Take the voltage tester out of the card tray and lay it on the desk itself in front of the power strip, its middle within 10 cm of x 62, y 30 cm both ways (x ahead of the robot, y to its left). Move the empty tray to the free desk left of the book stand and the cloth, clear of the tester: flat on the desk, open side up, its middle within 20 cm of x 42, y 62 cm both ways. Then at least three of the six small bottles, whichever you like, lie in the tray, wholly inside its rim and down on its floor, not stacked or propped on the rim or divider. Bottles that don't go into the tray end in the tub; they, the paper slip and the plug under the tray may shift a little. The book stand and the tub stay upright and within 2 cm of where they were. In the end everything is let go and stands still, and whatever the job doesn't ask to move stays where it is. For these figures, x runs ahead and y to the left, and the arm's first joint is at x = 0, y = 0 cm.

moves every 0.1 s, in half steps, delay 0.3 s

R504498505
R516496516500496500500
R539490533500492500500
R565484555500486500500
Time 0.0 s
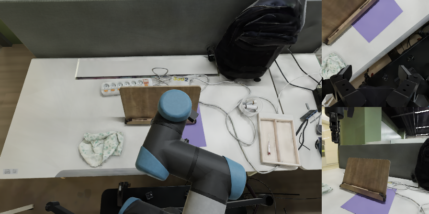C566 R506667292498600500577501437085

R597480577500480500500
R632478597500474500500
R666478609500470500500
R700482619501466498500
R732490618501462498500
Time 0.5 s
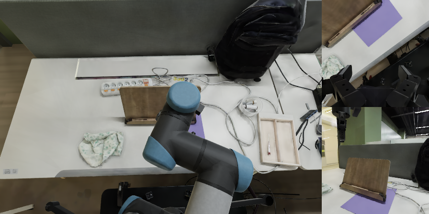C566 R515665299498600500581501442085

R687496591501470498500
R709504585501468498500
R735512576500466500500
R773524570500460500500
R723522552500468500500
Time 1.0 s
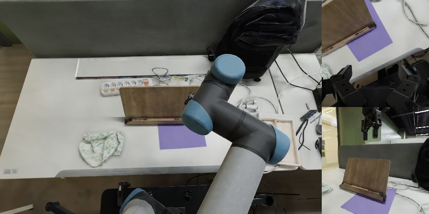C566 R544663316499600500590501457085

R743532540500466500500
R758544525500466500500
R707538515500474500500
R728548502498470499500
R739558487498470499500
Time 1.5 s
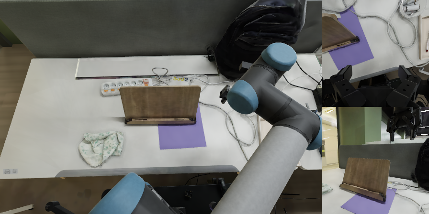C566 R579666325499600500597501474085

R756568473498466499500
R703556474500474500500
R697560463500474500500
R683560456500476500500
R673560453500478500500
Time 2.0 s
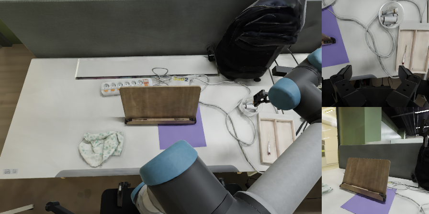C566 R615673325500600500600500490085

R653556452500480500500
R618546461500486500500
R577532472500490500500
R546522482
R524514490
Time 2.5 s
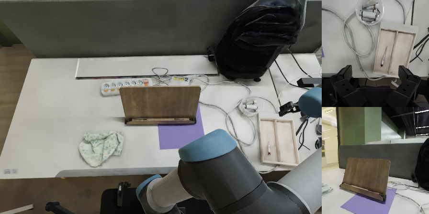C566 R640681319500600500600500502085

R512508495
R506506497
R504506497
R502504497
R501504498
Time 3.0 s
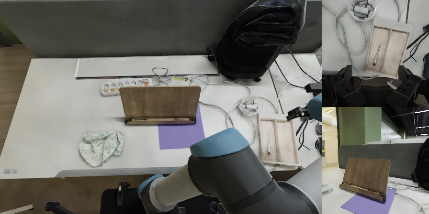C566 R645683317500600500600500504085

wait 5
R501512498498502499500
R510546490499508497500
R517596478498514495500
R521648462500522491500
R520694445500530488500
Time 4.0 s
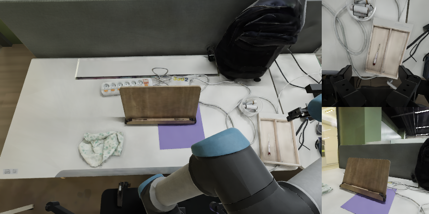C566 R646684317500600500600500504085

R511722428499536486500
R496728417499538486500
R483716412499536486500
R472686418501532487500
R471642433500526491500
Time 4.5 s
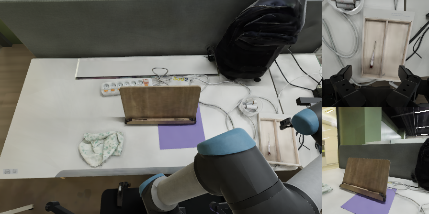C566 R649706311505600500600495492085

R476594452501518494500
R483554470500510496500
R489530482
R493514492
R496508495
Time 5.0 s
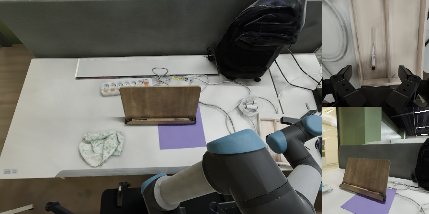C566 R646732300511599499596489476085

R497504496
R497504496
R498502499
hold
hold
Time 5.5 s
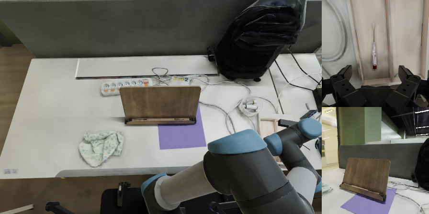C566 R645734299512599499596488475085

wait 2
R502510501500500500460
R503522502500500500460
R504532500500500500460
R504536500
R504536500500498500460
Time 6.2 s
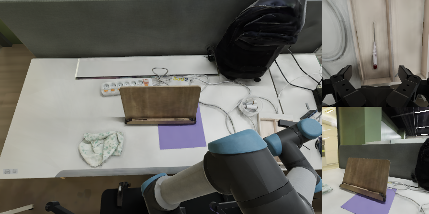C566 R645734299512599499596488475085

R504536500500498500465
R503530499500498500477
R503528499500498500477
R503526499500498500490
R503524499
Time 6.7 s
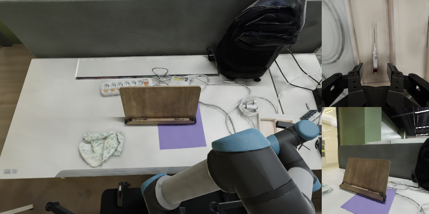C566 R646739299512599499596488476038

R503522499
R503520499
R503518499
R503518499
R503516499
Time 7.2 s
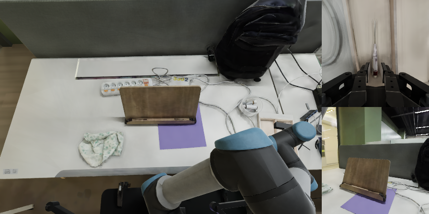C566 R646744299512599499596488477022

R503514499
R501512498
R501512498
R501510498
R500510500
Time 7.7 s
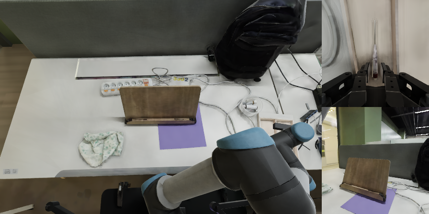C566 R646746299512599499596488477022

R502510501
R502510501
R502508501
R502508501
R502508501
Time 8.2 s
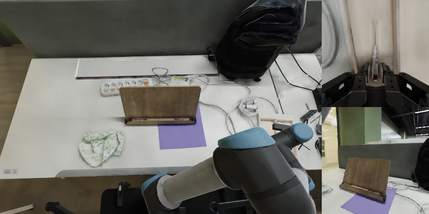C566 R646747299512599498597488477022

R503508499
R503508499
R503508499
R502506501
R500504500
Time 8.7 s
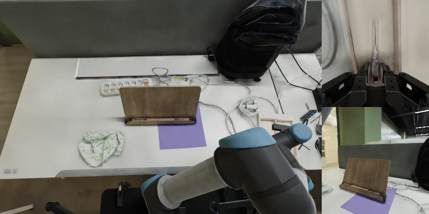C566 R647749299512599498597488477022

hold
hold
R500500500501500498478
R502500501501500498478
R500500500501500498478
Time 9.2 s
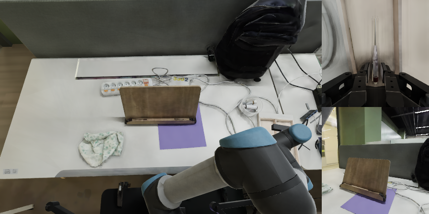C566 R647749299512599498597488477022

hold
R500500500500500500491
R500500500500500500491
R500498500500500500491
hold
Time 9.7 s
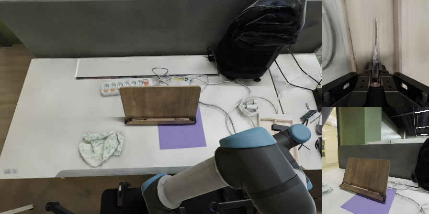C566 R647750299513599499596487477009

R498488499
R495454502501498503491
R487404499500498504491
R473344499501498507491
R459288495501500510491
R437242490500500512491
R443286491502500508491
R424270485501500510491
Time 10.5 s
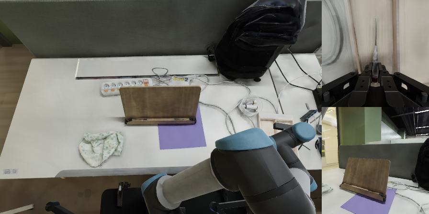C566 R644738298510599499597490477009

R403262478501500510491
R419310480501500507491
R402300475502500508491
R395310471501500507491
R390322471502500505491
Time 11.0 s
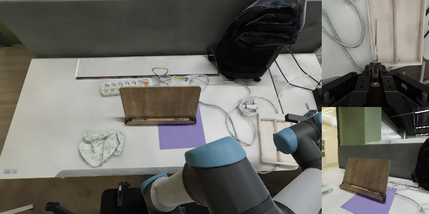C566 R635708296504600499597496477009

R406352475
R432396483
R457434490
R477460496
R488474500
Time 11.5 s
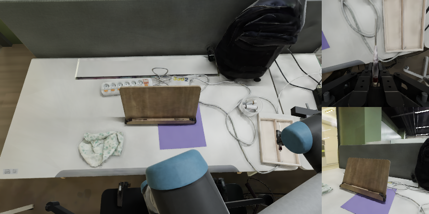C566 R620683292500600499597500477009

R495482502
R496486503
R499492502
R501496503
hold
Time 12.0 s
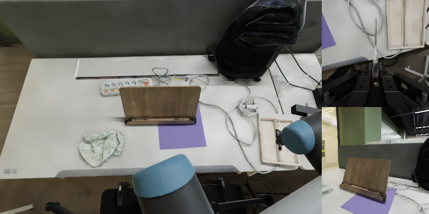C566 R616677291500600500597500477009

hold
R502504501
R501504498
R501504498
R501504498
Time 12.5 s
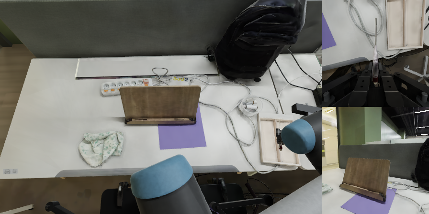C566 R616676291501600500597499477009

R501504498
R501504498
R500504500
R494504506
R481504526
R457502556
R427502594501498503491
R390500631
R351498664
R309498689500496500491
R340496651
R306496658
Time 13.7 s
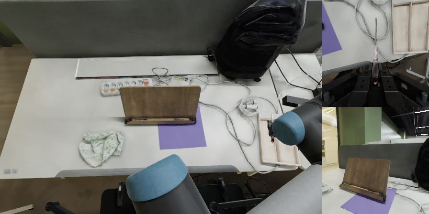C566 R607676303500600500597500478009

R270496660500496500491
R310496627
R263496633
R319496594
R268496599500496500491
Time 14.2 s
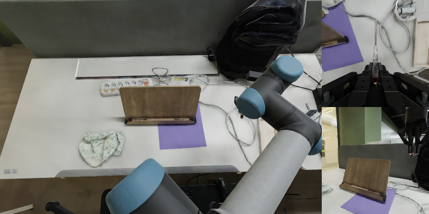C566 R581676326500600500598500479009

R214496597
R260496577
R210496567500496500491
R284496542
R235496531500496500491
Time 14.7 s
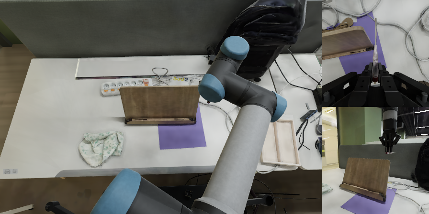C566 R543676344500600500598500481009

R298496517
R246496504500496500491
R204496484
R255498480
R225498459500496500491
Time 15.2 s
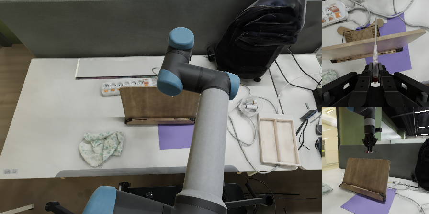C566 R511676350500600500598500482009

R300498464
R275496443
R259496423500496500491
R306496433
R299496417
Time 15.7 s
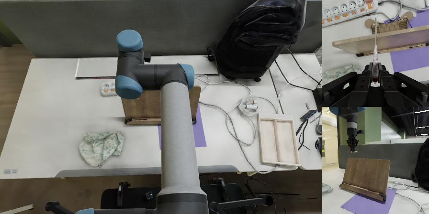C566 R473676346500600499599500484009

R307496410500496500491
R316496406
R338498409
R376498426
R418498450
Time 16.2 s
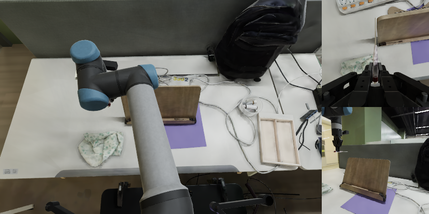C566 R440676334500600499599500486009

R452496471
R474496485
R486496492
R493496496
R495496497
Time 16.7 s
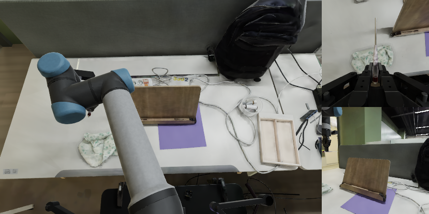C566 R426677326500600499599500486009

R497496498
hold
hold
hold
hold
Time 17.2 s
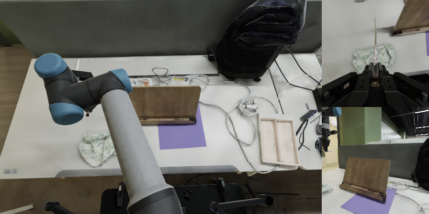C566 R424676325500600499599500486009

hold
R497516510
R488558530
R477622558
R466696582
R461766595
R470726575
R472758567
R478774552
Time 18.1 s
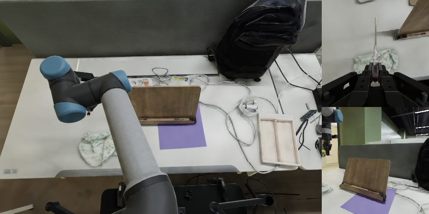C566 R421691333500600500599500486009

R487720536
R492730523
R496710511
R501678503
R503630499
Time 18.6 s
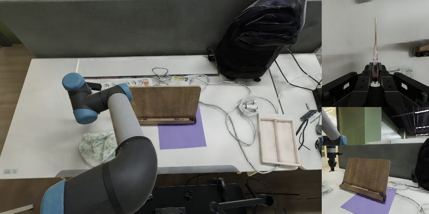C566 R417725342500600500599500486009

R505582496
R503546495
R503526495
R503516495
R503512495
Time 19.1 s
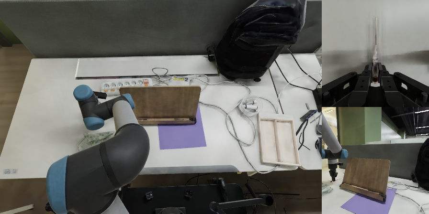C566 R416748343500600500599500486009

R505508496
R504504497
hold
hold
hold
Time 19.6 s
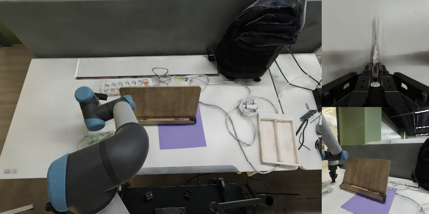C566 R416750342500600500599500486009

R501498503500500500519
R501498503500500500519
R499498502500500500519
R499498502502500501519
R499498502502500501510
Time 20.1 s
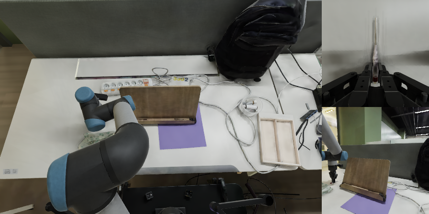C566 R417750342500600499599500486009

hold
hold
hold
R500482500
R500436500
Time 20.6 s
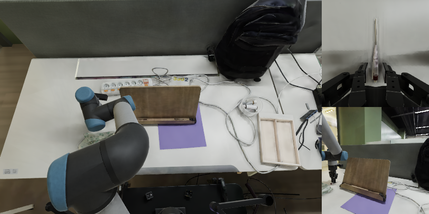C566 R417750342500600500599500486028

R502368497
R505292487
R512224470
R513266473
R522240453
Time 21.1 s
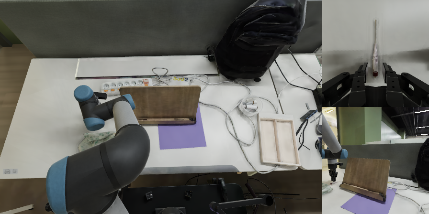C566 R417742342500600500599500486028

R529228432
R526282441
R532276426
R534298423
R530330430
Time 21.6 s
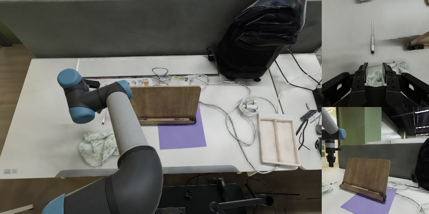C566 R420703336500600500599500486028

R523378446
R515422465
R508456482
R503476490
R502486497
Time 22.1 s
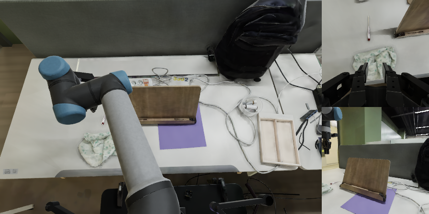C566 R424680327500600500599500486028

R500490500
R499494502
hold
hold
hold
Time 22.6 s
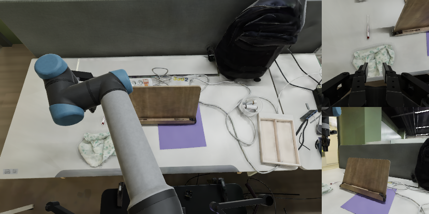C566 R424676325499600500599501486028

R500504500
R500504500
R500504500
R500504500
R500504500
R500506500
R506506506
R526506524
R559504551
R602504584
R649502615
R700502642
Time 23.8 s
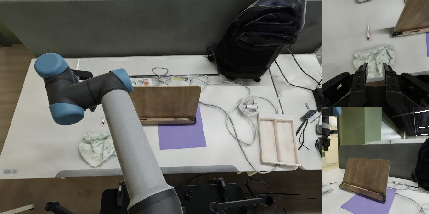C566 R426676326499600500599501487028

R669500615
R708500623
R752502627
R710500599
R763502604
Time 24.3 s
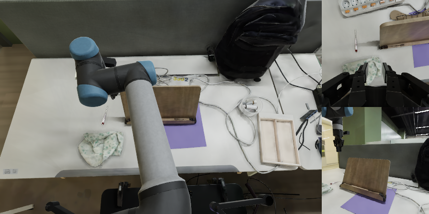C566 R449677344499600500599501487028

R700500573
R760502572
R701502551
R769502547
R711502533
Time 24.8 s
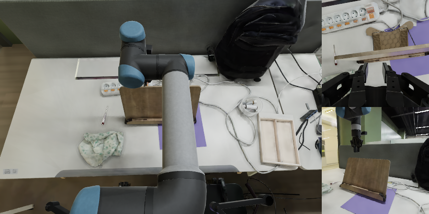C566 R484677359499600500599501487028

R781502522
R720502513
R788504494
R723502490
R787504466
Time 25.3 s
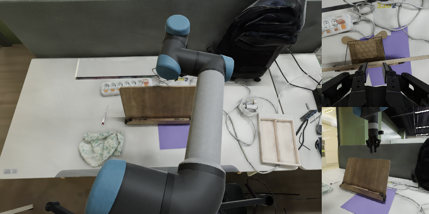C566 R520678365499600500599501487028

R722502468
R780504439
R716502446
R766504413
R703502428
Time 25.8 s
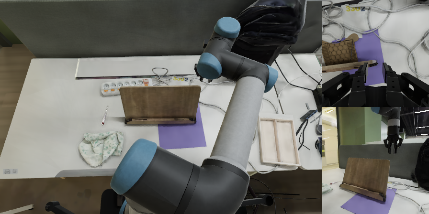C566 R558679362499600500599501487028

R748504393
R688504415
R725504381
R743506352
R697504374
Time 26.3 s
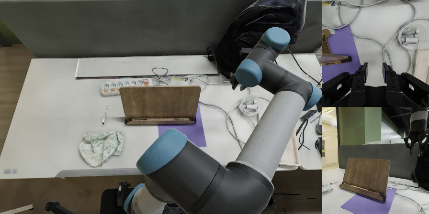C566 R593680350499600500599501487028

R703504355
R691504348
R681504345
R657504354
R619504386
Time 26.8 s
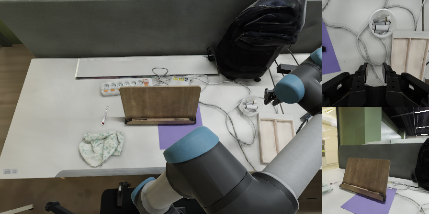C566 R622680333499600500599501487028

R578502422
R544500454
R524498474
R511498488
R506498494
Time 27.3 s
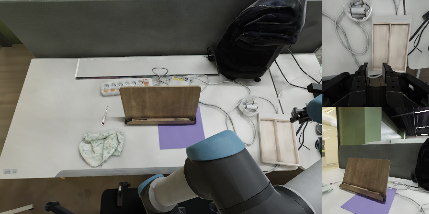C566 R644681313499600500599501487028

R504498497
hold
hold
hold
hold
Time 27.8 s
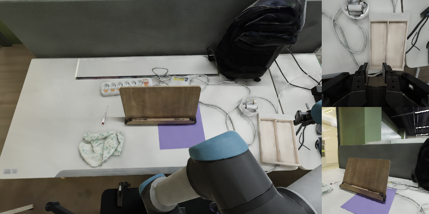C566 R645681312499600500599501486028

hold
R506516501499500497500
R523556504500500496500
R543614508500500491500
R561676509500500488500
R570726507499500486500
R565756502498500483500
R547706499498500487500
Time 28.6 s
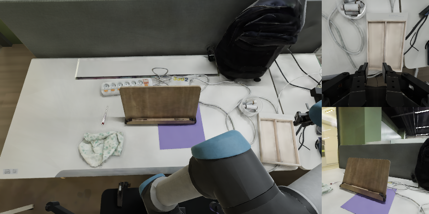C566 R648687312501600500599499486028

R533700493498500487500
R520678488498500487500
R511646488499500490500
R506604490499500493500
R501566494
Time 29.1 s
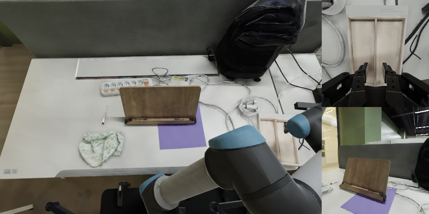C566 R657719313509600499599491486028

R498536495
R497520496
R497512498
R497508498
R497506498
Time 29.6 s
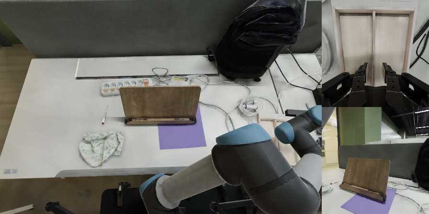C566 R659733312513599499598487486028

R497504498
hold
hold
hold
hold
